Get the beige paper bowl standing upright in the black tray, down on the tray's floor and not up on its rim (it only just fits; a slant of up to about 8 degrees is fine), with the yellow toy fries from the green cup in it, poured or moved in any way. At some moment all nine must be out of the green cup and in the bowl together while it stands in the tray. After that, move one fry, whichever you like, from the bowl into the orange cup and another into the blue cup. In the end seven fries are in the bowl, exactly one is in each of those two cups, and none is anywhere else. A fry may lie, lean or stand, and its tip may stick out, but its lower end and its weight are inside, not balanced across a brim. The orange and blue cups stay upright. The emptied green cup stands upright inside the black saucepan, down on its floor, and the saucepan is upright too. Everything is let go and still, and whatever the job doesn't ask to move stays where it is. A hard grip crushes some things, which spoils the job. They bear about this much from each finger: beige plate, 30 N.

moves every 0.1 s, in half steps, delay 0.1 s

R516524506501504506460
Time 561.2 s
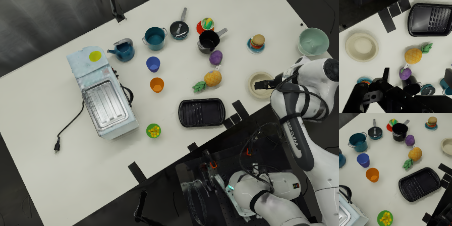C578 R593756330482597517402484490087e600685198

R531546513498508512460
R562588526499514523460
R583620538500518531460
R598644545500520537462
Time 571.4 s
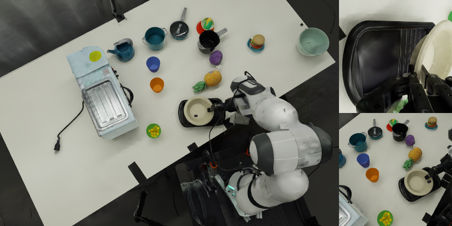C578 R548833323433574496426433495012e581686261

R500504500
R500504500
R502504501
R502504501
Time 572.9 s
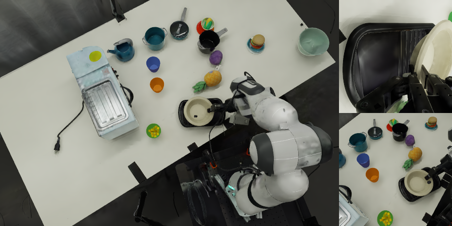C578 R548834323433574496426433496012e581687261

hold
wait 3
R497508497
R494516498
R491530498
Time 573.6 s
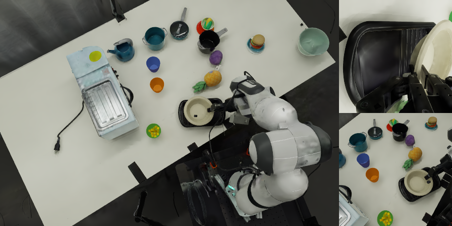C578 R548835323434575495426433496012e580687262

R489536501
R487540503
R492530504
R493526505
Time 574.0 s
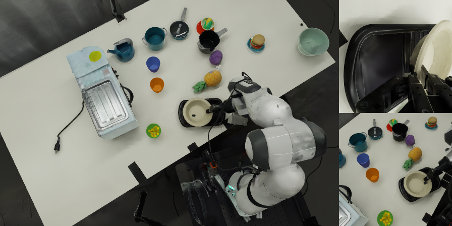C578 R547839322434575494425434497012e578689266

R496522507
R496520507
R498520506
R496516505
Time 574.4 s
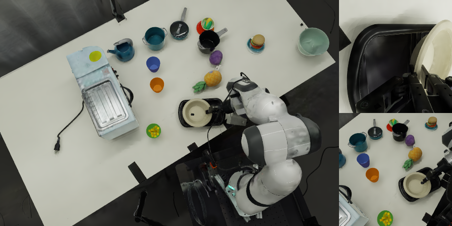C578 R547842322434575494425434497012e576691268

R496514505
R496512505505500504500
R496508505505500504500
R496504505505500504500
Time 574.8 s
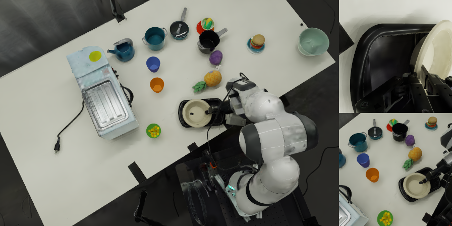C578 R547844322435575494425434496012e575692270

R496502505505502504513
R496502505505502504512
R497502503503500503511
hold
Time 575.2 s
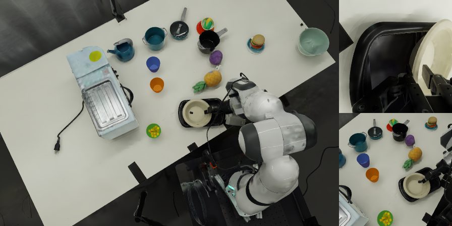C578 R547845323434575495425434496024e575693271

hold
R499496502
hold
hold
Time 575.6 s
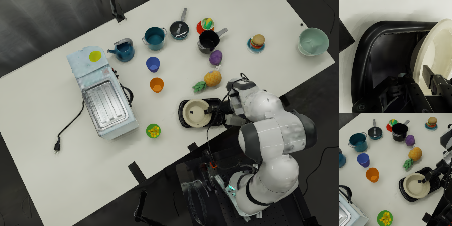C578 R547845323434575496425434495024e575693271

R498496499
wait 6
R510488501500500497500
R520476501501500493500
R536452501499502486500
R552432500496504476500
R535406493483516473500
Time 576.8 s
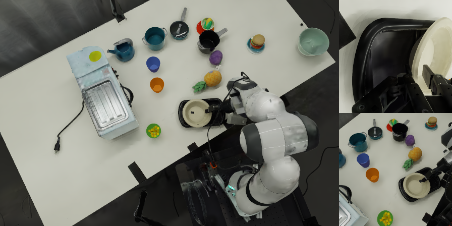C578 R550842324436577495423436495024e578690267

R510388485475528474500
R467384475461540475500
R436388467454548477500
R404418462447554476500
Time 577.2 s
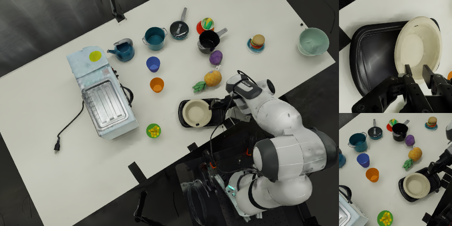C578 R550828325443581490418444514024e583684256

R383444459444556477500
R365472455441556477500
R357490456440554476500
R355500462438554477500
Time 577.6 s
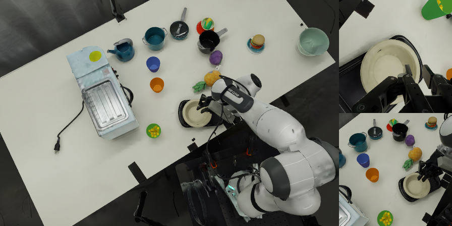C578 R531818319446582483423460550024e584682247

R352504468438554477500
R354510475441552480500
R356516479443550481500
R364524482449544483500
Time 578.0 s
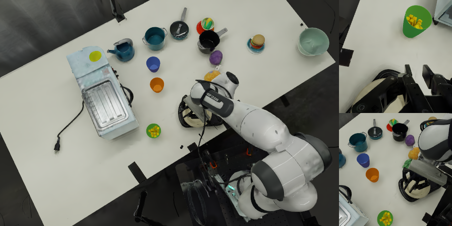C578 R507816312447580471439488578024e576683250

R372530484455540486500
R381534486462534486500
R387538486466530487500
R405534489472524490500
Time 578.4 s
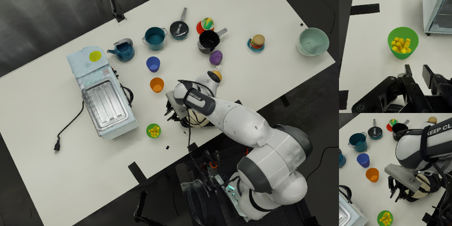C578 R490819310446577466454507588024e568687255

R422530490478518492500
R450522495485512493500
R470516498491508495500
R483510499493506496500
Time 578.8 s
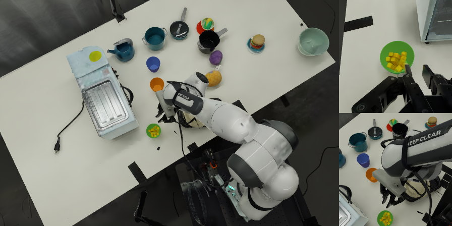C578 R481822308446576463459514590024e562690258

R488506498494506498500
R490506497494506498500
R490506497494504498500
R493506496
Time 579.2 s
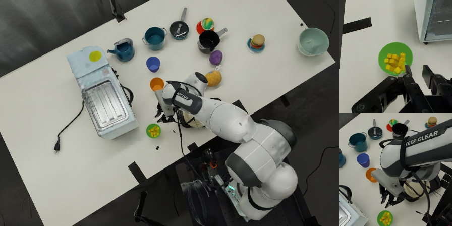C578 R481822309445575463461515591024e562691259

R493506496
R496504499
hold
hold
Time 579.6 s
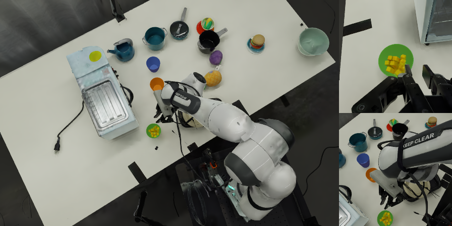C578 R480823308446575462461517591024e561691259

R503498503
R503498503
hold
hold
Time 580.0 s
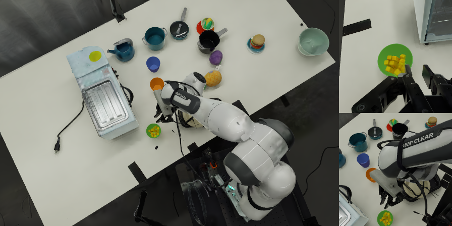C578 R480823309446575462462518591024e560691259

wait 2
R497504495
R492510491
R483520486
R477532481
R476536482
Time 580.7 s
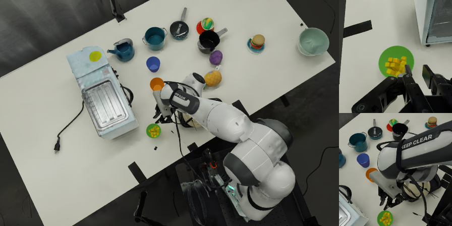C578 R478823307446575462462518590024e560692259

R476540488
R477538494506500499500
R480536499508500499500
R485530503508500499500
